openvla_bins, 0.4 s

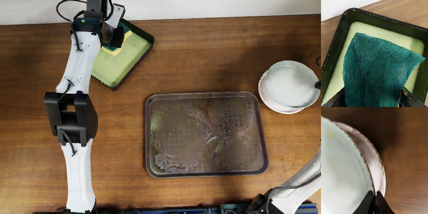R 540 -74 902, -22 0 97, 95 20 22, 4. L -154 -246 924, 16 -18 97, 95 28 -11, 45. Camera 898, 0 -36 -93

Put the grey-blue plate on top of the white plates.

128 128 128 129 128 129 0 129 129 129 128 128 128 82
